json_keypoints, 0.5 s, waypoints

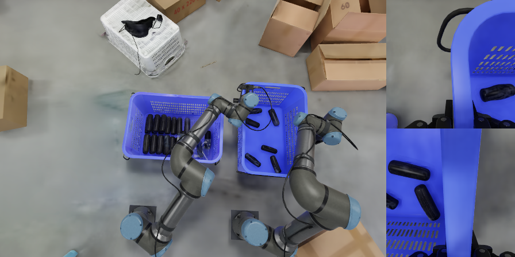R 480 -668 263, -31 7 -95, -3 -100 -6, 18. L 754 -286 266, 40 -7 -92, -3 -100 6, 18. Camera 194 1 1549, 27 2 -96, 4 -100 -1
{"right": {"points": [517.5, -676.1, 376.4, 480.3, -648.7, 264.0, 479.2, -686.9, 261.5]}, "left": {"points": [706.5, -278.0, 375.8, 753.6, -305.0, 267.1, 754.6, -266.8, 264.8]}}

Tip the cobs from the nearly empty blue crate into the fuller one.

{"right": {"points": [517.1, -677.5, 380.3, 479.5, -657.9, 267.6, 478.8, -677.8, 266.1]}, "left": {"points": [708.1, -277.7, 381.1, 756.3, -296.5, 272.3, 756.9, -276.3, 271.0]}}
